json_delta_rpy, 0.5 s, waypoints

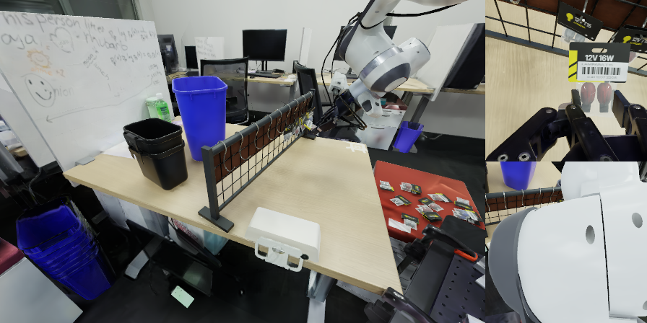R 605 -129 162, 59 18 -79, 46 -88 15, 37. Camera 229 513 460, 67 -51 -54, -61 -79 -1

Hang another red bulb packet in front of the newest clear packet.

{"arm": {"position": {"x": -4.4, "y": 29.0, "z": 4.4}, "rotation": {"roll": 8.9, "pitch": 0.6, "yaw": -8.6}, "grip": 0.30}}
